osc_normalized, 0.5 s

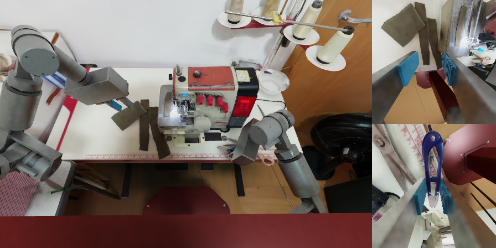R 309 -189 38, 8 17 -98, -91 42 0, 20. L 415 209 210, 14 -30 -94, 1 -95 30, 38. Base. Head 0 60. Camera 61 -1 709, 49 0 -87, -1 -100 0

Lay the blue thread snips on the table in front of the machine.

[0.056, 0.583, -0.097, 0.021, -0.008, 0.293, 0.60, 0.000, 0.000, 0.000, 0.000, 0.000, 0.000, -0.01, 0.000, 0.000, 0.000, 0.000, 0.000]
